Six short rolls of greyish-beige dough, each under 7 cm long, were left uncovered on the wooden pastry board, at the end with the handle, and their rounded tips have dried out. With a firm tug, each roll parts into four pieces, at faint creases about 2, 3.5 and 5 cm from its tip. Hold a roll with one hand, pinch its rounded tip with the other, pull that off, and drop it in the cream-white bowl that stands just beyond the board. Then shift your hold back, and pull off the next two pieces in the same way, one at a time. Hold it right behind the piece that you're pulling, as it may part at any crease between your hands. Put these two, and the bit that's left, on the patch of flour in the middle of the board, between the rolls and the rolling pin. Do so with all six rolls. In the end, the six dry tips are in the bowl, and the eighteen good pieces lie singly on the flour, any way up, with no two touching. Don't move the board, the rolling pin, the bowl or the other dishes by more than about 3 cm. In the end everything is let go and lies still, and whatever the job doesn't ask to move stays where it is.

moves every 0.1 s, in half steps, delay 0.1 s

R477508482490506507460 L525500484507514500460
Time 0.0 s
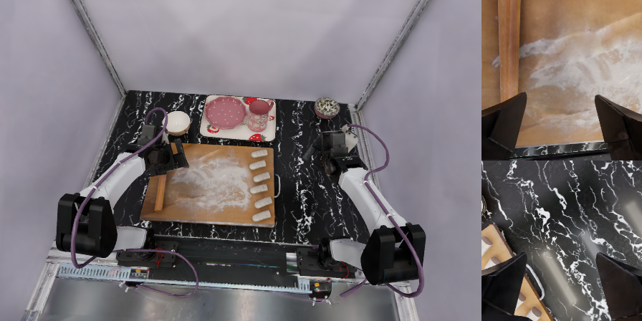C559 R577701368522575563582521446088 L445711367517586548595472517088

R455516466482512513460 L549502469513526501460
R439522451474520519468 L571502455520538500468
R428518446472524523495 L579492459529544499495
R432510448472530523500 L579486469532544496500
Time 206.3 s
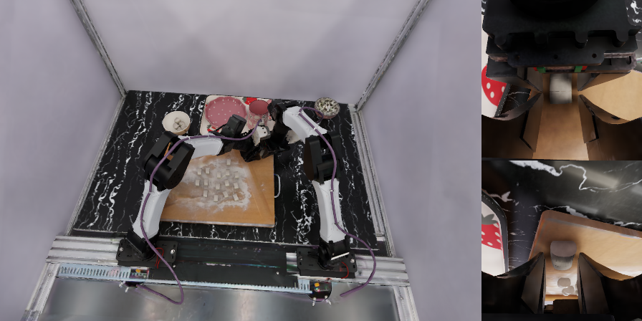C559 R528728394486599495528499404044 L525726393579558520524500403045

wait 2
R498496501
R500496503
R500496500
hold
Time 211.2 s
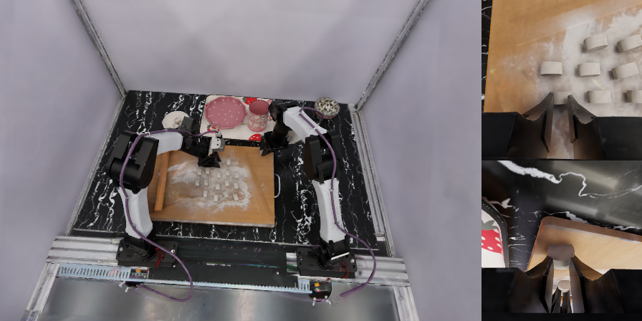C559 R529729395486599494528498404018 L486726379582556495494500400018

R500496500
R500496500
R500496500
hold
R500496500
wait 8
R500498500500500500527 L501498502501500502523
R500498500500500500527 L501498502501500502523
R500496500500500500525 L501498502501500502521
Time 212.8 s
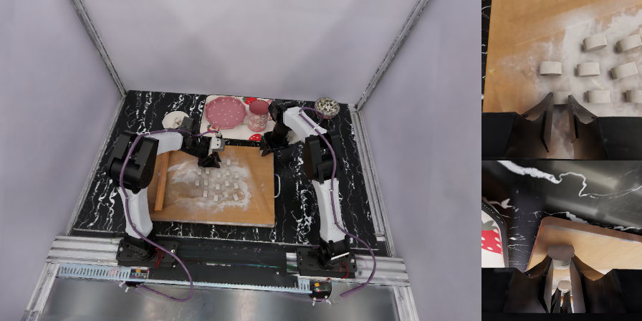C559 R529729395486599494528498404031 L486726379582557495494499400028

hold
L501496502
L501498502
R500496503 L501498502
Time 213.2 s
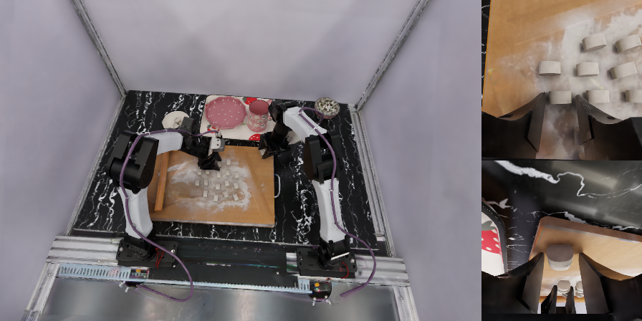C559 R529729394487599494528498404044 L486726379582557495494499400039

R512488506502498499500 L504468505503498500500
R524480509500496500500 L506438505503494500500
R534474512 L509412508503492500500
R532482509 L537418523503486500500
R527496503 L565442527503484500500
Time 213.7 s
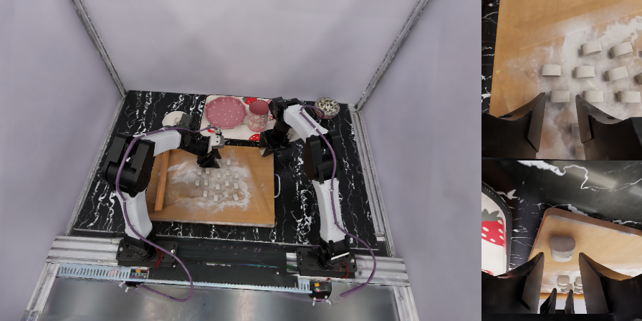C559 R530725396486599495531499405044 L486717380583556498498501400039

R522504499 L582476527497482502500
R513506501 L589494534498478504506
R511504502 L591494550501474502506
R512504503 L590500558503472500500
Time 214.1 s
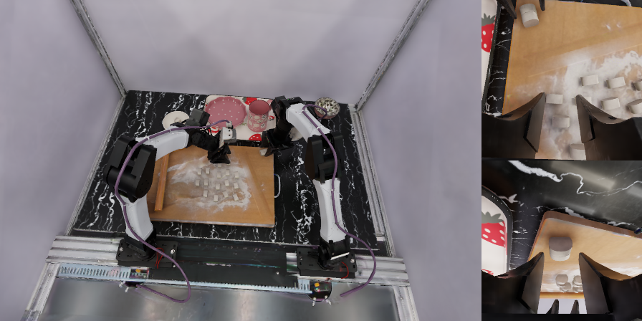C559 R531725395486599494531498405044 L497713380582557501502498400043

R511504504 L593508558503470500500
R510504503 L595508559503470500500
R505504504 L595504559504470499500
R501506502 L597504560506472498500
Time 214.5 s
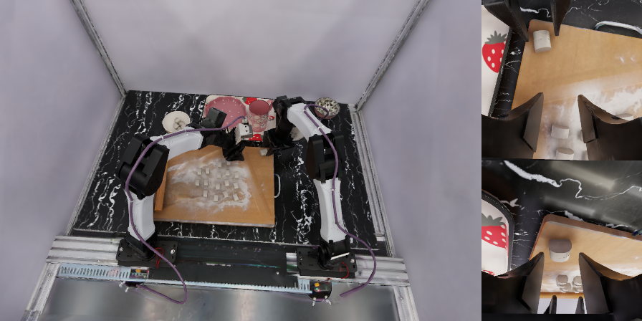C559 R533725395486599494530498405044 L511714385581558508511497401045

R498504501 L594508557506472498500
R499506498 L587512555506472498500
R499506498 L567512547506476498500
R499506498 L546524538506482498500
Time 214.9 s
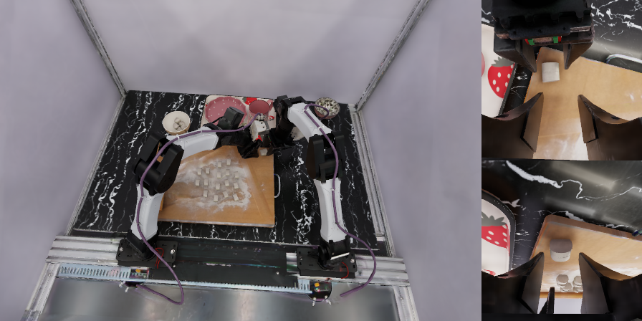C559 R533725396486599494530498405044 L525715389579559516521497402045

R499506498 L529530536508486497500
R499506498 L519532533508490497500
R499510498 L519534529508492497500
R499514498 L517530523508494497500
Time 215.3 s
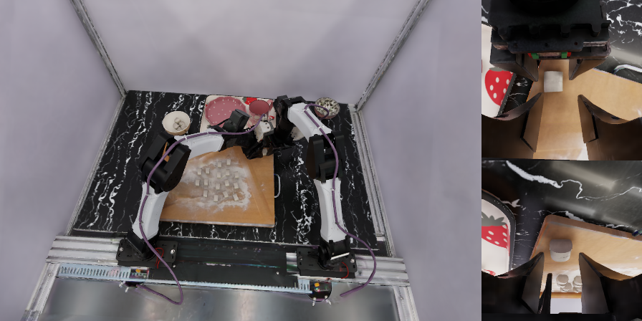C559 R533725396486599494530498405044 L527719391578559518525497403045

R497518500 L515528521510496497500
R497522500 L513528518509496498500
R498524501 L511534514509496498500
R499528498 L510540510506496498500
